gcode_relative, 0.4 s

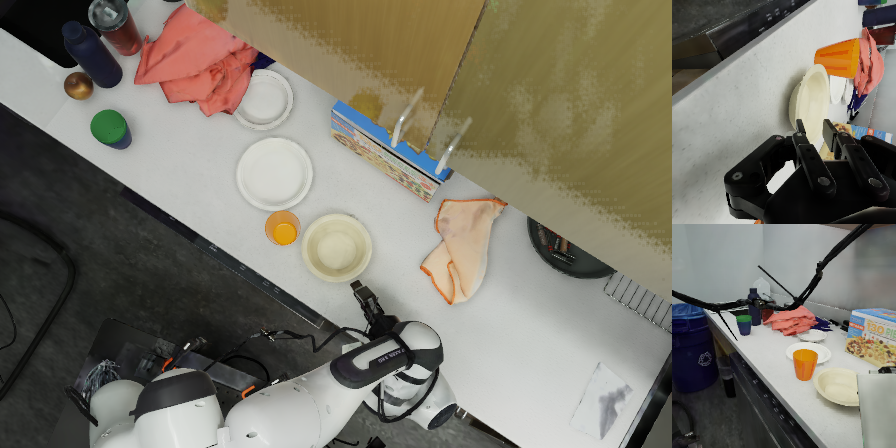R 440 -282 79, 52 64 -57, 39 41 82, 27. Camera 295 -286 1460, 19 7 -98, 36 -93 0

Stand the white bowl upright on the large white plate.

G91 G1 X14.7 Y17.2 Z-19.5 A0.6 B-0.4 C-0.2 S27.0
